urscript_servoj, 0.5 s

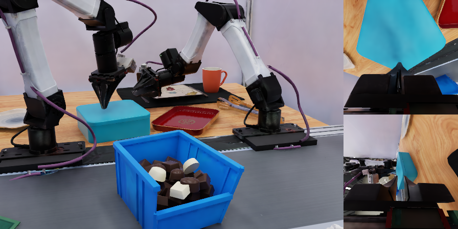R joints 24 127 69 24 -75 47, 315 23 88, -20 97 -16, 19 -12 -97, 22. L joints -48 78 54 -56 -2 -9, 145 141 93, 13 -10 -99, -63 -78 0, 0. Camera -860 203 354, 93 -24 -29, -25 -97 0
servoj([0.4254, 2.2136, 1.2054, 0.4107, -1.3038, 0.8234]) # right
rq_move(188) # right
servoj([-0.8437, 1.3601, 0.9343, -0.9811, -0.0370, -0.1587]) # left
rq_move(255) # left

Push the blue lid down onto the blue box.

servoj([0.3642, 2.3146, 1.5220, 0.0085, -1.3542, 0.6395]) # right
rq_move(189) # right
servoj([-0.7798, 1.5379, 1.1199, -0.9920, -0.0410, -0.1733]) # left
